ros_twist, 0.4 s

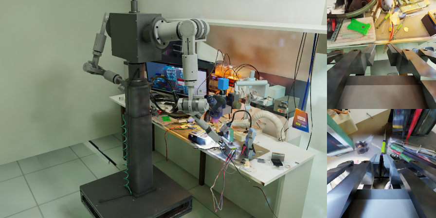R 479 -399 22, 66 -25 -71, -45 -88 -11, 7. L 289 143 129, 57 -5 -82, -9 -100 0, 27. Base. Camera -857 -1524 907, 55 76 -34, 81 -59 0

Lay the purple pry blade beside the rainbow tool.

right_twist: {linear: {x: 0.034, y: -0.016, z: 0.021}, angular: {x: -0.04, y: -0.33, z: 0.33}}
right_gripper: {position: 0.001}
left_twist: {linear: {x: 0.000, y: 0.000, z: 0.000}, angular: {x: 0.00, y: 0.00, z: 0.00}}
left_gripper: {position: 0.029}
cmd_vel: {linear: {x: 0.001, y: 0.001}, angular: {z: 0.000}}
